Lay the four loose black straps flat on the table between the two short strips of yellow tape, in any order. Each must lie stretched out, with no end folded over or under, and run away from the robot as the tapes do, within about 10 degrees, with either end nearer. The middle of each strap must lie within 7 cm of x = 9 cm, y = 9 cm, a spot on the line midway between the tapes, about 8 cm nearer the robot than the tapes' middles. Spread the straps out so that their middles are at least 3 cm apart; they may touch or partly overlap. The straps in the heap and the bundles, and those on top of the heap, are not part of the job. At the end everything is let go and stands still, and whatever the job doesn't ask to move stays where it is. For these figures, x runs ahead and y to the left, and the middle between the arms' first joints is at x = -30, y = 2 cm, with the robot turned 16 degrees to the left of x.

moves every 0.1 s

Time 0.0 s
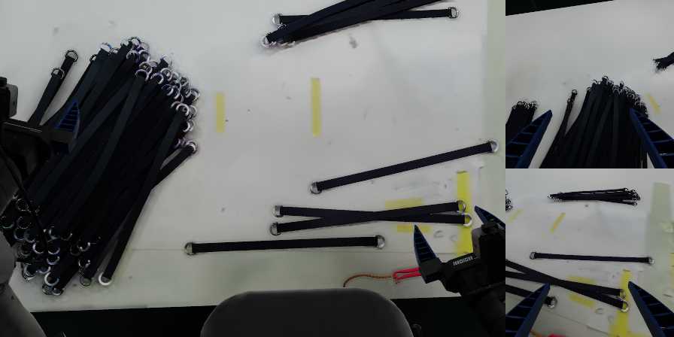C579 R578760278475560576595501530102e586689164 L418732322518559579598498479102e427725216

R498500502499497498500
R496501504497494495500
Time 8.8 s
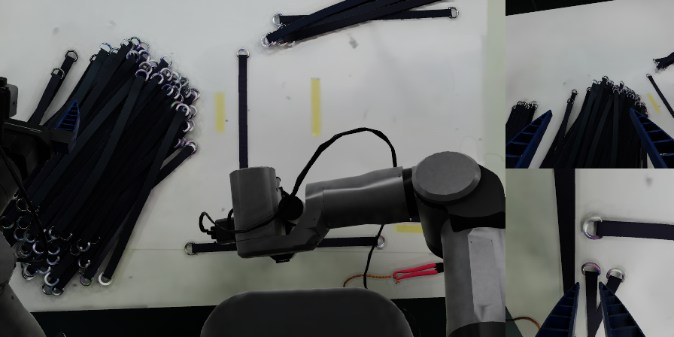C579 R515790277517598502487500599025e559693275 L418732322518559579598498479102e427725216

R503501502
hold
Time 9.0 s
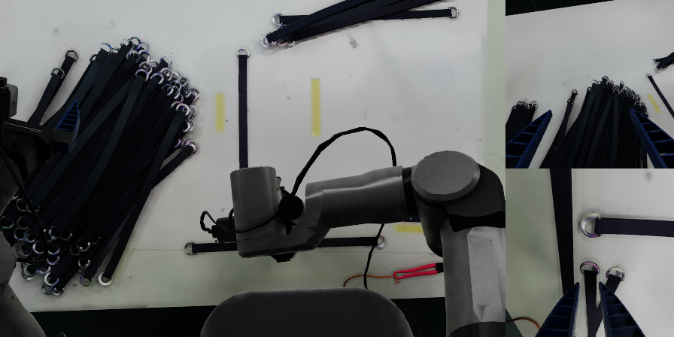C579 R515790277518598503488499599025e559692276 L418732322518559579598498479102e427725216

hold
hold
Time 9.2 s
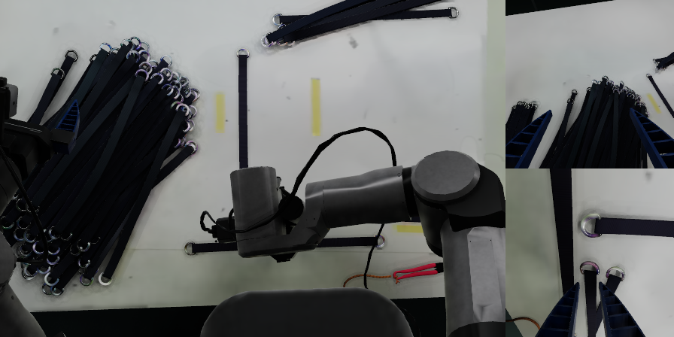C579 R515790277518598503488499599025e559692276 L418732322518559579598498479102e427725216

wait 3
R500502501
R500504501
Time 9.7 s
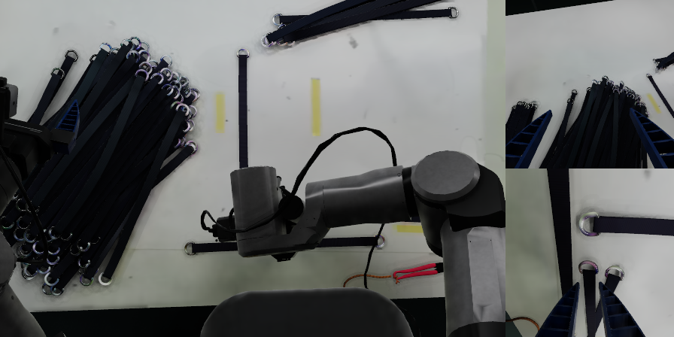C579 R516790278518598503488499599025e559692276 L418732322518559579598498479102e427725216

R500505500
R499504499e493487508
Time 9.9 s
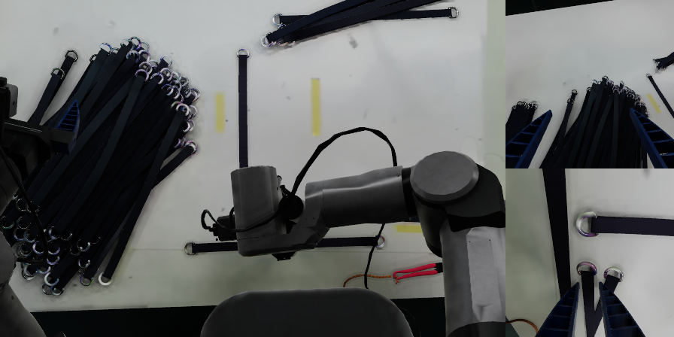C579 R516791278518598502489500599025e559692276 L418732322518559579598498479102e427725216

R499504498e491484510
R500503504
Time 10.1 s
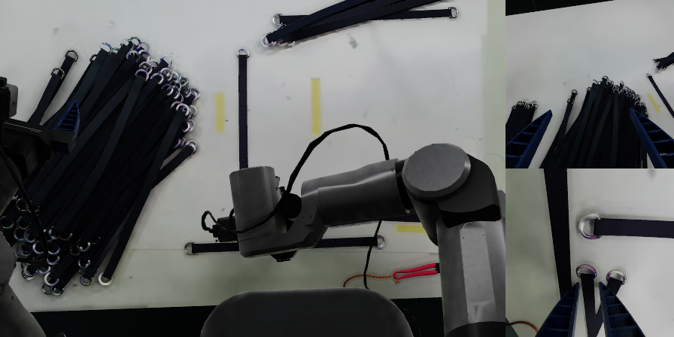C579 R516792278518598503488499599025e557689278 L418732322518559579598498479102e427725216

R500503501
R499503499
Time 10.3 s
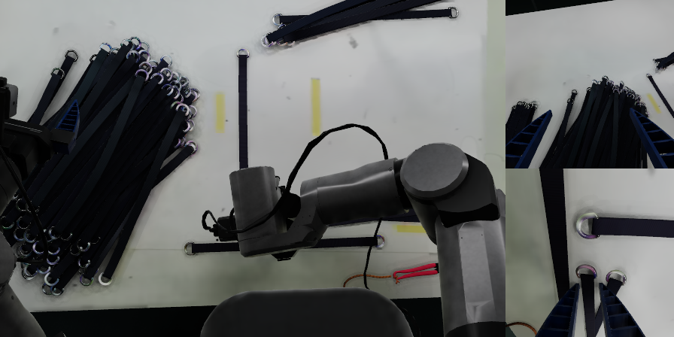C579 R516792278518598503488499599025e557689278 L418732322518559579598498479102e427725216

R499504499e495493504
R500500500
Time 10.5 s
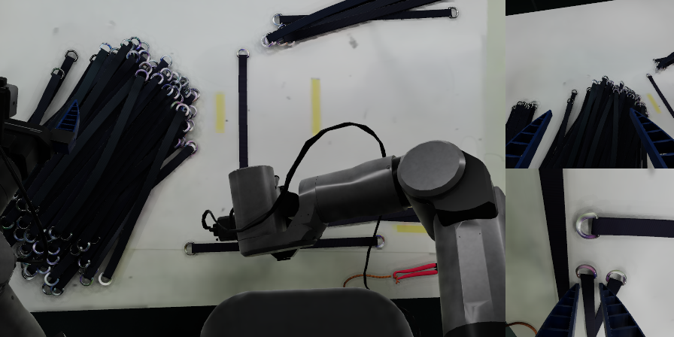C579 R516792278518598503488499599025e556688278 L418732322518559579598498479102e427725216

hold
R500499499
